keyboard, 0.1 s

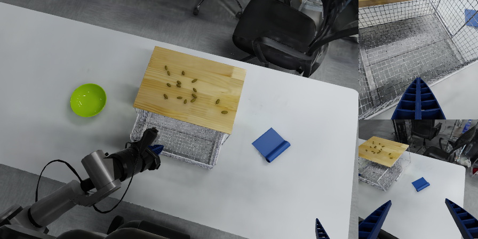R 383 662 -46, -10 59 80, 99 -2 14, 102. L -69 944 187, 54 73 42, 75 -19 -63, 0. Camera 1054, 0 95 30, 100 0 0

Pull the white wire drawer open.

L> a3 s15 e2
